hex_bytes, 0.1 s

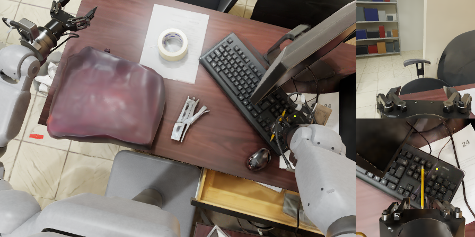R 322 863 110, 9 96 25, 92 2 -40, 33. L -305 813 520, 48 30 83, 87 -1 -50, 88. Camera 1135, 0 99 16, 100 0 0

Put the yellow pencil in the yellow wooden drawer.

7EA82D84F7E57EB81FBB2800800800800800800000
